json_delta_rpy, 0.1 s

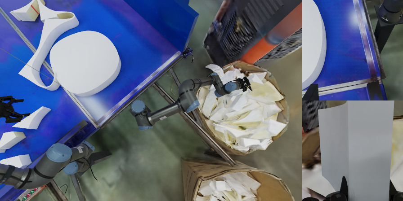R -512 -1242 129, -33 -77 -54, -92 39 0, 34. L 320 142 656, -9 -55 -83, -98 18 -1, 88. Camera -279 -241 1481, 18 -17 -97, -68 -73 0

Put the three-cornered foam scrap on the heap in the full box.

{"right": {"grip": 0.00}}
